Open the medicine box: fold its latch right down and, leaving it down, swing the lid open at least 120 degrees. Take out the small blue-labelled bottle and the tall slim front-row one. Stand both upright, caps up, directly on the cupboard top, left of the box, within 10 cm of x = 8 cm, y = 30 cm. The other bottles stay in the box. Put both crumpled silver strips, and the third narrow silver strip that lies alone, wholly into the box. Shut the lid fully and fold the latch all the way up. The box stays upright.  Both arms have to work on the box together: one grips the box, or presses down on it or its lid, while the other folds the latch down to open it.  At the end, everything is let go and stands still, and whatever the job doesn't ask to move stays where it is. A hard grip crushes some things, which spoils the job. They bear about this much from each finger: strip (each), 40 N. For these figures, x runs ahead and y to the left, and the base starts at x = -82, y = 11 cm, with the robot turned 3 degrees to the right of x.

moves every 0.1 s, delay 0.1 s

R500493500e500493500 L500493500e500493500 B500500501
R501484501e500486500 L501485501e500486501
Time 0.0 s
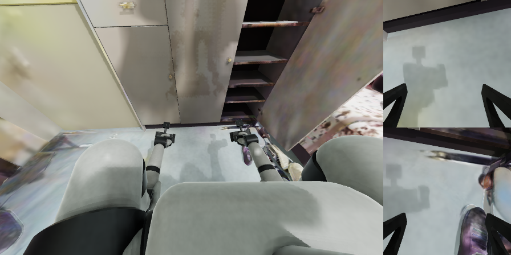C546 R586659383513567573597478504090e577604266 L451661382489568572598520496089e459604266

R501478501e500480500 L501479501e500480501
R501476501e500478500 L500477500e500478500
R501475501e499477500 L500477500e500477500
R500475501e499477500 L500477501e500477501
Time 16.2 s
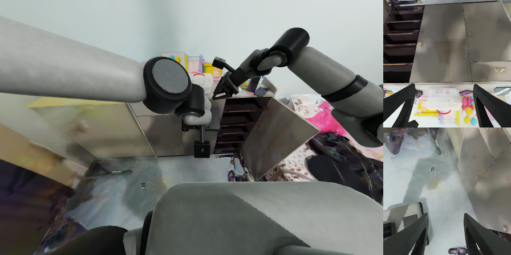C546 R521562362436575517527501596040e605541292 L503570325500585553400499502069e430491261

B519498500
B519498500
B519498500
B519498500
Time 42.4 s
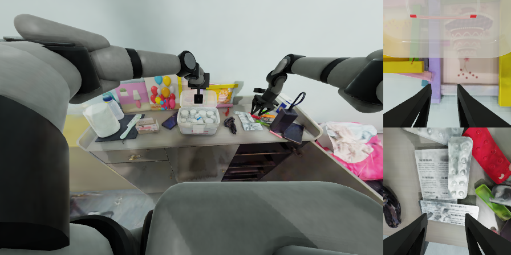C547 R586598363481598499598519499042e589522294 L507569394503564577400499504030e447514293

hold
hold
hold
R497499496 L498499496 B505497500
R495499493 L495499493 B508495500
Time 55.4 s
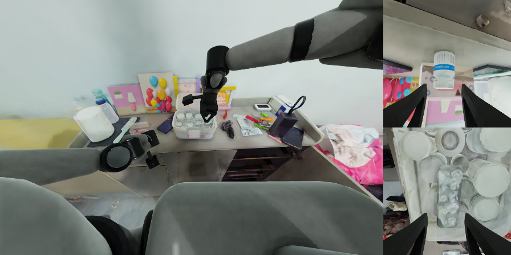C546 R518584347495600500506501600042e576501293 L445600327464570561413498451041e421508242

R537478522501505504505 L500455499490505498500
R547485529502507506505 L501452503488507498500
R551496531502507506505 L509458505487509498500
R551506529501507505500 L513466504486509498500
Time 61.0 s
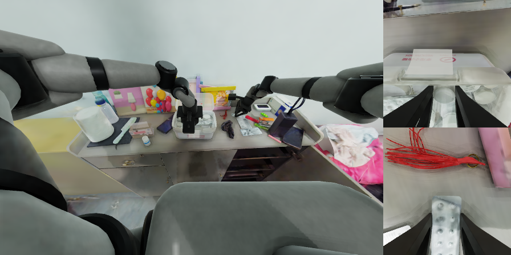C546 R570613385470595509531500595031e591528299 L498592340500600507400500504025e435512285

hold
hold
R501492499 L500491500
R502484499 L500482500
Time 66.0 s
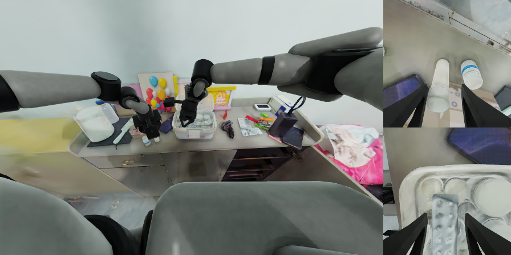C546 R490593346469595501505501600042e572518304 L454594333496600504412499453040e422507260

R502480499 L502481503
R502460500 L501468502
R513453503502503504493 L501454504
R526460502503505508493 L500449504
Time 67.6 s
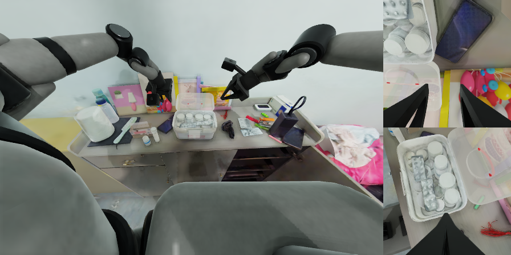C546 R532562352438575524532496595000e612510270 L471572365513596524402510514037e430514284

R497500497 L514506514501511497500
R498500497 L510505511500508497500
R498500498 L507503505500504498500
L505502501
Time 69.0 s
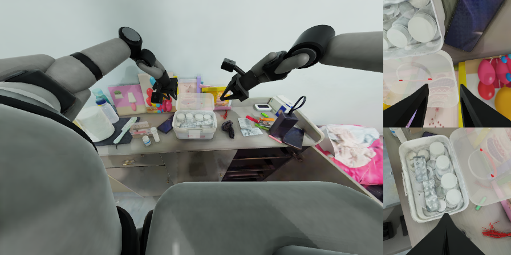C546 R531562351438575523531496595000e612510270 L476574373520595525405512528037e434524293

L504507523502499497500
L507510520500500497500
L504508529502499497500e523513519
L504505523502499497500e518504513
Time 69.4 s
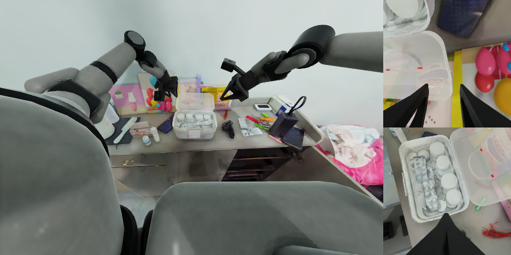C546 R531562351438575523531496595000e612510270 L475576384521593529405514526037e439531299

L509505519502500497500
L505506526503499497500
L507511521
L512520508e516497507
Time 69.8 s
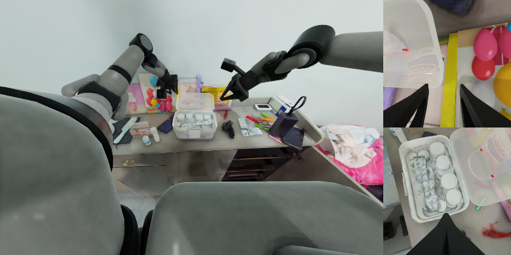C546 R531562351438575523531496595000e612510270 L475578394523591534404515525037e447535304

L511518505e511490503
L504513507
L503500507502500500495
L504499502500500500495
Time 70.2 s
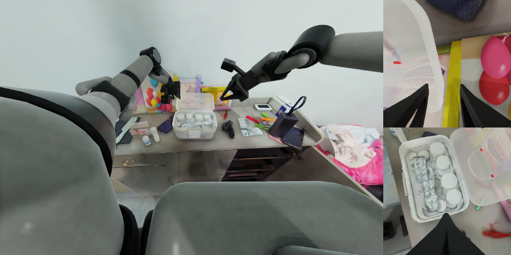C546 R531562351438575523531496595000e612510270 L478587396525592531405517525036e451535306

L502498501500500500492
L501498500500500500492
L501497500500500500492
L500497501500500500492
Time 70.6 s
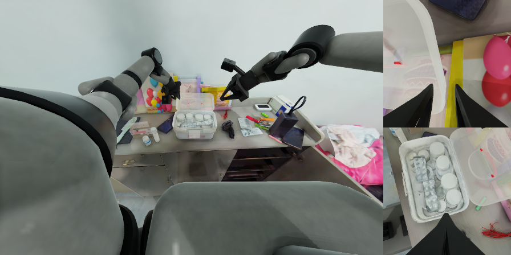C546 R531562351438575523531496595000e612510270 L479587396525592531405517525025e452535306

L500497501501500501492
L501498500500500500492
L500499500500500500493
L499500500500500500494
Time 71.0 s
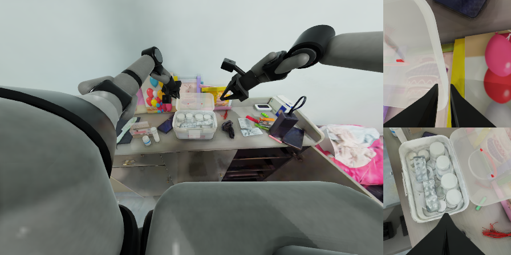C546 R531562351438575523531496595000e612510270 L479587396525592531405517526012e452535306

L500499500500500500495
L500499500500500500495
L500499500500500500495
L499500500500500500495
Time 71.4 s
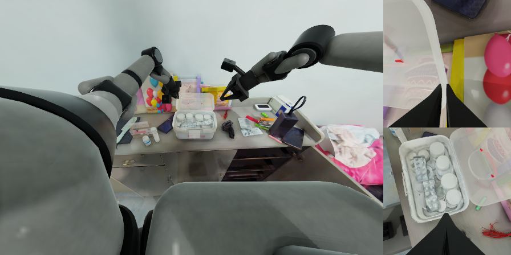C546 R531562351438575523531496595000e612510270 L479587396525592531405517525005e452535306

L500500500500500500495
R501497507500501502500 L500492498507500500506
R502496514500502503500 L500485496515500499500
R503495519500503504500 L496482494518499499500e451502470
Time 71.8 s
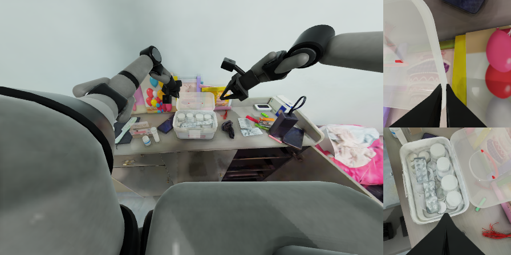C546 R531562352437574524532497595000e612510271 L480584396525589538405515527005e447536304

R503496519500502505500 L492486493517499499500e458497469
R503496518501502505500 L492484492517499500500
R504497518501502504500 L494483492518499500500
R503496519501503504500 L494486490517498500500
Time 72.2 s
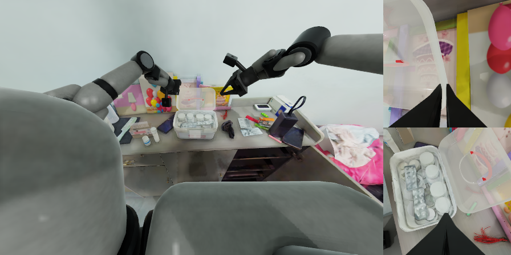C546 R532560359433570526534498594000e611512273 L480578394527576560405509531005e430538292

R503495520500503504500 L494487490517499500500
R503496519500502504500 L495487489517499500500
R503496519501502504500 L495488488518499500500
R503497519501502504500 L496489487518499500500
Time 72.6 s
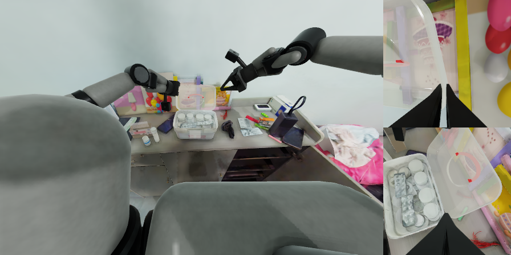C546 R533558366430566529537498593000e610514277 L480572390527558577405502532005e421539281

R503496519500502504500 L495489487517499499500
R503496519500502504500 L495490486517499499500
R503496519501503504500 L496489486518499500500
R503497517501502504500 L496491487517499500500
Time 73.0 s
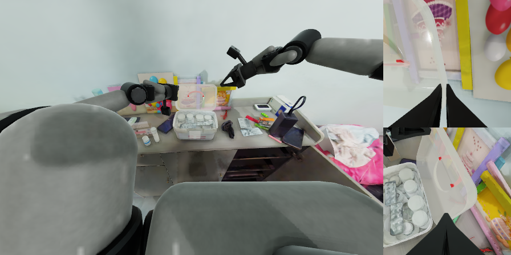C546 R534557373428562531539500592000e609517280 L480568384528537589405495532005e415538271

R503497515501502503500 L496493488514498500500
R502497513 L496495490511498500500
R501498508500501501500 L498496495506499500500
R502499507500501501500e500506504 L498496496505499500500
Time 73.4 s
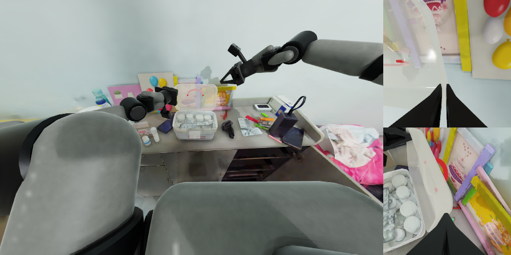C546 R535556378426558533541501591000e608519283 L479565380527521594405490530005e413537265

R503499508500502502500e500506504 L499495494507499500500e500491496
R503501508 L498494493509499500500e500490496
R502501508500501501500 L498493494508499500500
R503500508500501501500 L497494495508499500500
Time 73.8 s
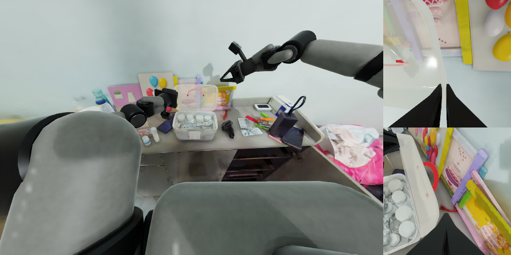C546 R535555381425556534542501591000e608520284 L479564377528512595405487529005e412536264

R502500506 L498496497505499500500
R502499504 L499496499
R502500502 L499496500
R502500502 L499497501
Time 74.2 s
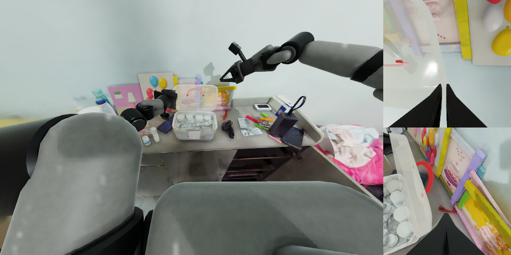C546 R535555382425556534542502591000e608521285 L479564376528507596405485528005e412536263

R502500502 L499497501
R502500502 L499497501
R502499502 L499497500
L500497500
L500497500
L500497500
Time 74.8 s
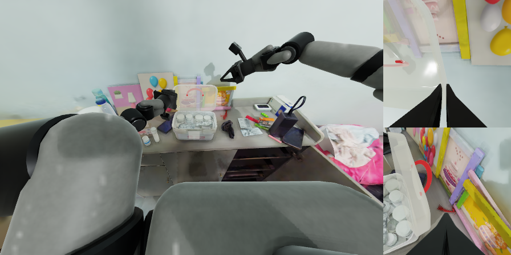C546 R535555382425556535543502590000e608521285 L478564376527507596405485528005e412536263

L500497500
L500497500
L500497500
L500498500
hold
L501498500
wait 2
R489508504500500500490 L500499500500500500515
R477516508 L500499500500500500515
R479514505 L500500500499500500510
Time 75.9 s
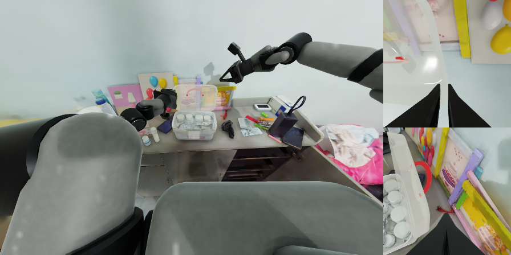C546 R533556384425556535543501590000e607522286 L479563376527506596405485528013e412535262

R482514503 L495497487499500500518
R484515507 L491490474499500500518
R483516507 L489490473498499500510
R487509492 L491496472497498501508
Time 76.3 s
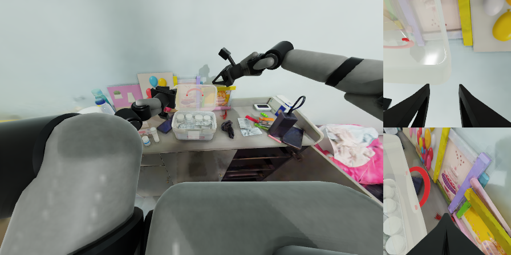C546 R526561387425555535543500590000e603525291 L478558370528504596405485529035e412528258

R495501481498499499500 L495496467498499500507
R501497481 L498496471499499500505
R502496479498498495500 L501497474501500501507
R500495473497496492500 L505501471502500501506
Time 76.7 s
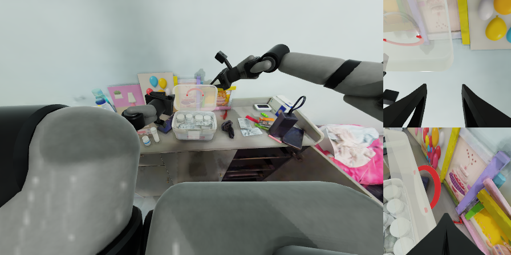C546 R523562382425557534541501591000e604525290 L477557358527507596405487528043e414516250

R498493470496495492500 L505510467
R498494480497496496500e503493494 L502505481
R497499480498497497500 L503498483502500501506
R497503474498497496500 L507501475502501501506
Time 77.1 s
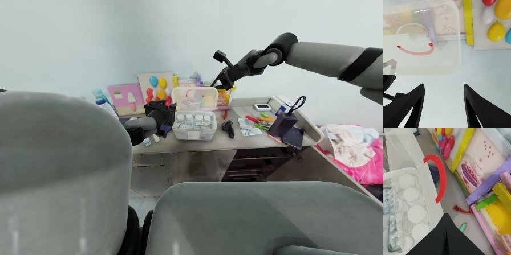C546 R523560373429564528537500593000e605520287 L479562346526508596405487527047e417512243

R498507469497496495500 L510505467
R500508479497498496500 L506495484504501502500
R500511479497499498500 L507498485503501501506
R498512473498499498500 L507509475500500500507
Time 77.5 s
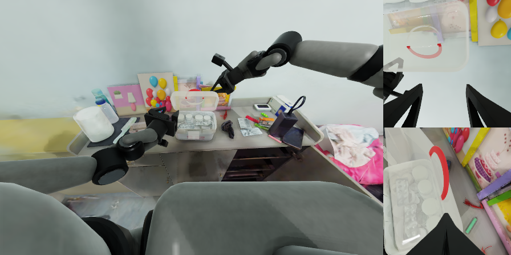C546 R522562365431568524533500594000e607519283 L482563336527506596405486528052e421508238

R497514472498498498500 L507513473
R498521476499498497500 L509509483498498501505
R498530475499499497500 L510522482492497501500
R499528479498499497500 L508523485492498500500
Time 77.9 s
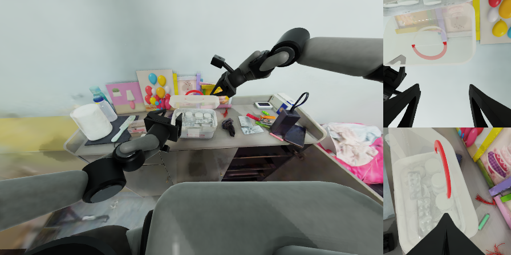C546 R522563353433571522531500595000e610517277 L486562326525508596405486526059e424508228

R497528488498498497500 L508524489489496499500
R496529496499498496500 L512527490484494499500
R496523496499499497500 L516527491481493498507
R496511495e501501506 L516526494481494499507
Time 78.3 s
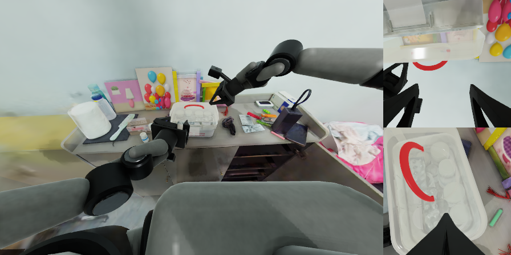C546 R519570349436574519530501596000e607517277 L488566322519523595403491522062e421506229

R499497498e502497502 L518522496481494500507
R499494500 L518519497482494501500e508483551
R499498498 L517520496484495501505e508488547
R499498498 L515517496486496499500
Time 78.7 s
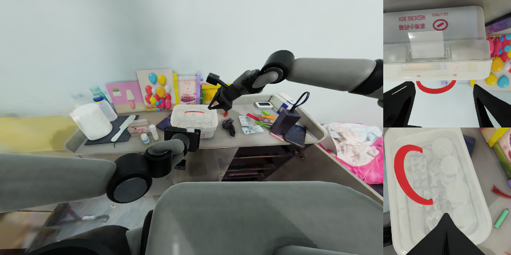C547 R517574350436574518528501596000e607520281 L493578322508546588401496512070e423504246

R499499498 L511515496488497500500
L506510498492498500500
L505509498494498500500
L503510497493498500500
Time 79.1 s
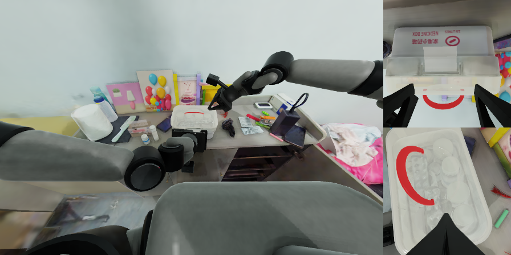C546 R520575349436574519529501596000e610521279 L500584320506556582400498509071e427505256

L504510497493498500500
L504509498493498500500
L504509497493498500500
L504509497493498501500
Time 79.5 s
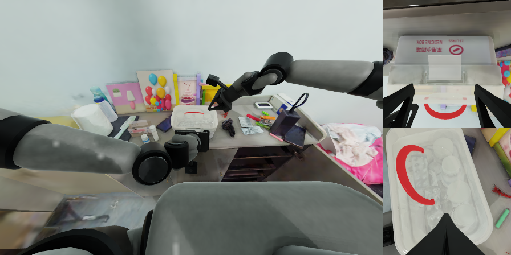C546 R520576348436574519529501596000e610521279 L502587320504562578400500506071e428506261

L502508497494498501500
L501505498497499500500
L498504498
L498504499
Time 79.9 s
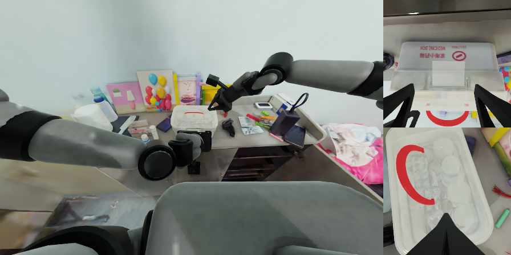C546 R520576348436574519529501596000e610521279 L504588320503566575400500504071e428507263

L498503499
L498503499
hold
hold
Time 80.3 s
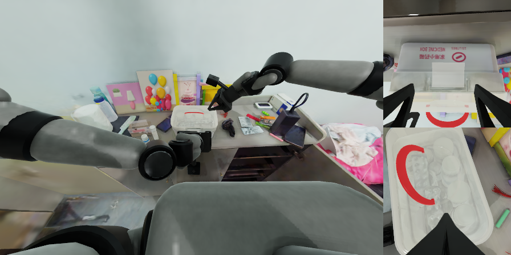C546 R520576348436574519529501596000e610521279 L504589320503566575400500504071e428508264

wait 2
R503505497500500500507 L498511508499501501500
R506512495 L497523517499502501500
R506510496 L499518514
R507509497 L505509509500502498500
R509514495 L507507510501502498500
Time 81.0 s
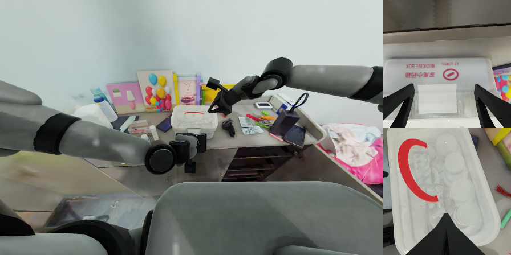C546 R520578347435573519528500596000e611522278 L501597324501568573400497504071e429511269

R511518494 L504507515501501498495
R512522493496501499500 L505508512500502498495
R511521492495501498500 L506502507501502498495
R511521493495502498500 L504500502501501499495
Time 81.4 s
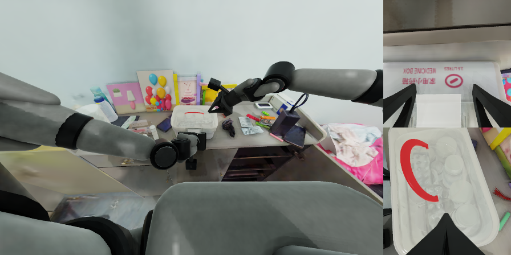C546 R521578347433571521527497596000e612522276 L501601329502567574400498505067e430513273

R511521493494502497500 L504497501500501499495
R510521492494502497500 L504497501500501499495
R510521493494502497500 L503497501500501499495
R511521493494502497500 L502497501501501499495
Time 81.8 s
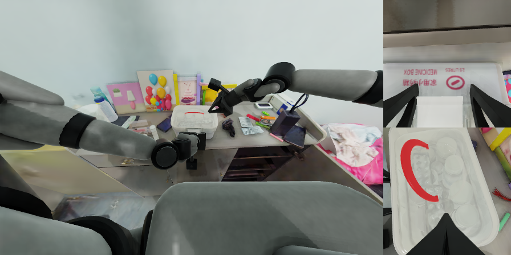C546 R521578347433571521527496596000e612522276 L502601329502567574400498505060e430514274

R511521492494502497500 L502497501501501499495
R510521492494502497500 L501498500500500500495
R510521492494502497500 L500498500500500500495
R510521493494502497500 L500498501500500500495
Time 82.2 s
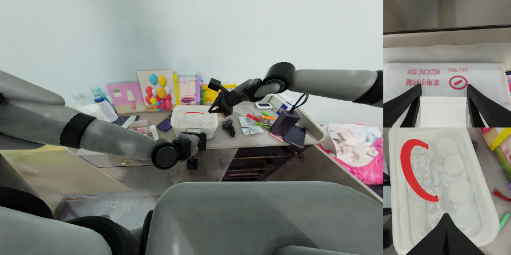C546 R521578347433571522527496596000e612522276 L503601329504567574400499506053e431514274

R510521492493502497500 L499498501500500500495
R511521492493502497500 L499498501500500500495
R511521493494502497500 L499498501500500500495
R511521493494502497500 L499496494500500500507
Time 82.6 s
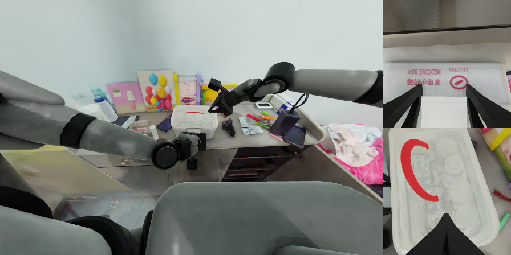C546 R521578347433571522527496596000e612522276 L503601328504567574400499506052e430514274

R511521493494502497500 L499493488
R511521493494502497500 L498488484
R511521493494502497500 L498484484
R511521493494502497500 L499480488
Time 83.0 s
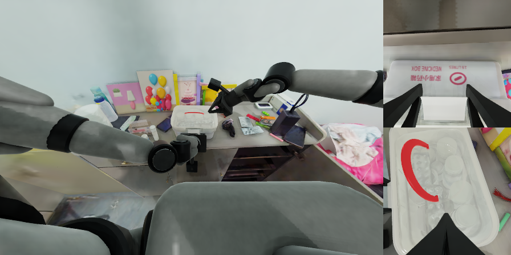C546 R521578347433571522527496596000e612522276 L503598325504568573400500506052e429512271

R511521493494502497500 L499478492
R511521493494502497500 L499485496
R511521493494502497500 L500487499
R511521494494502497500 L500488501
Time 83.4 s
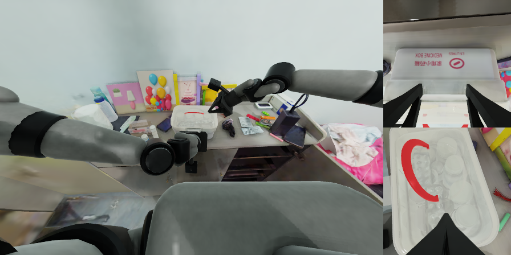C546 R521578347433571522527496596000e612522276 L502592322504568574400499507052e428508264

R511521494494502497500 L500485502
R511521494494502497500 L500490502
R511521494494502497500 L500490503
R511521494494502497500 L500491505
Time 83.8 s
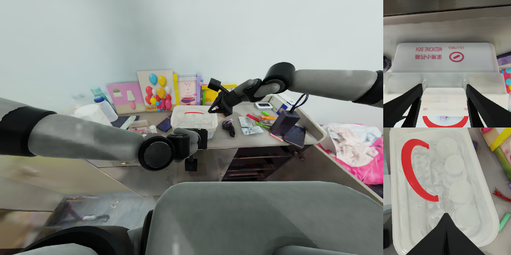C546 R521578347433571521527496596000e612522276 L502589322504568573400499507052e428506262

R511521494494502497500 L500489506
R511521494494502497500 L501489507e506489497
R511521494494502497500 L501488508e507487497
R511521494494502497500 L501488508
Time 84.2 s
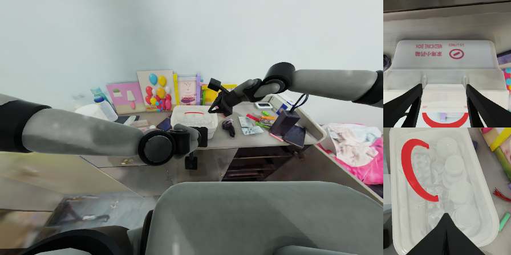C546 R521578347433571521527496596000e612522276 L502587323504570572400499506052e428505261

R511521494494502497500 L500492506
R511521494494502497500 L500494504
R511521494493502497500 L500494504
R511521494494502497500 L500495503
